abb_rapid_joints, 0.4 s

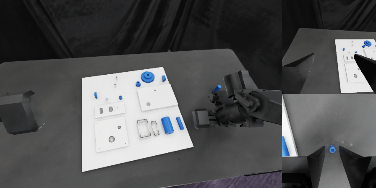R joints -7 95 56 -40 0 0, 318 -291 31, 21 -3 -98, -13 -99 0, 30. L joints 0 69 74 -44 1 -1, 348 246 280, 77 -2 -64, -1 -100 2, 86. Camera 171 22 537, 51 -12 -85, -18 -98 4
T_ROB_R: MoveAbsJ [-7.2,94.7,56.5,-39.5,0.0,0.1], vmax, fine, tool0;
T_ROB_R: g_MoveTo 30.0;
T_ROB_L: MoveAbsJ [0.0,68.9,73.5,-44.3,1.0,-0.8], vmax, fine, tool0;
T_ROB_L: g_MoveTo 86.0;

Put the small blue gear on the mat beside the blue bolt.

T_ROB_R: MoveAbsJ [-6.0,94.6,62.7,-45.4,0.1,0.3], vmax, fine, tool0;
T_ROB_R: g_MoveTo 29.8;
